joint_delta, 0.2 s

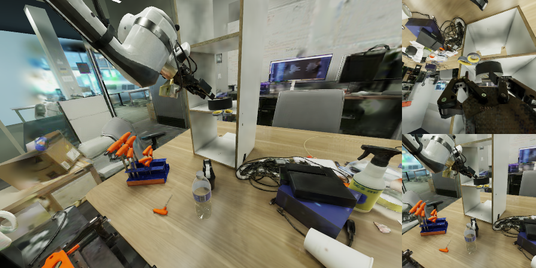R joints 15 8 -11 -121 -73 156 90, 689 16 399, 65 -37 -66, 43 90 -8, 60. Camera 204 -281 487, 74 54 -41, 56 -83 -8

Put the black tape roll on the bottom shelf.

R501555489564445507551500
